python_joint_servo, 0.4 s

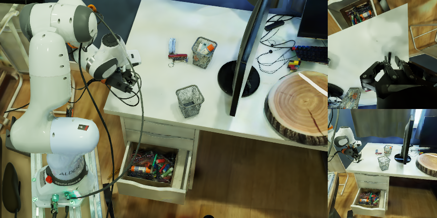R joints 76 35 -8 -134 38 179 -16, 259 456 35, 12 14 -98, -75 66 0, 34. Camera 183 -659 1476, 12 55 -83, 98 -21 0
arm.servo_j([1.332, 0.611, -0.147, -2.335, 0.664, 3.118, -0.276])
arm.gripper.move(0.034)

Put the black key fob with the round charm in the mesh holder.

arm.servo_j([1.272, 0.676, -0.090, -2.298, 0.662, 3.157, -0.298])
arm.gripper.move(0.035)
